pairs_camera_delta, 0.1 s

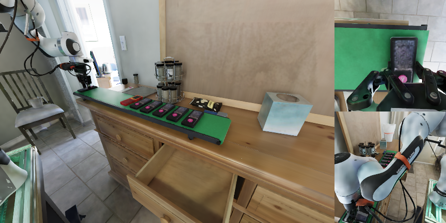R -588 -174 957, 3 88 47, -85 -22 47, 53. Camera 335, -4 -88 -47

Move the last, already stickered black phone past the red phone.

grip=-5
